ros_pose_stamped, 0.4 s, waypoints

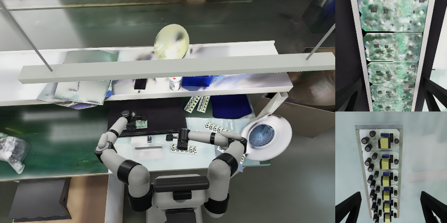R 353 -75 58, 1 0 -100, 98 -18 1, 74. L 516 258 77, -1 -1 -100, -100 -1 1, 79. Camera -114 50 1323, 50 -3 -87, -7 -100 0
right_pose: {position: {x: 0.3531, y: -0.0747, z: 0.0584}, orientation: {x: 0.769, y: 0.639, z: 0.002, w: 0.001}}
right_gripper: {position: 0.0740}
left_pose: {position: {x: 0.5162, y: 0.2577, z: 0.0765}, orientation: {x: 0.712, y: -0.702, z: 0.000, w: 0.006}}
left_gripper: {position: 0.0788}

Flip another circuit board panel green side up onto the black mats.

right_pose: {position: {x: 0.3362, y: -0.0746, z: 0.0293}, orientation: {x: 0.769, y: 0.639, z: 0.003, w: 0.003}}
right_gripper: {position: 0.0755}
left_pose: {position: {x: 0.5166, y: 0.2551, z: 0.0893}, orientation: {x: 0.712, y: -0.702, z: 0.000, w: 0.006}}
left_gripper: {position: 0.0799}
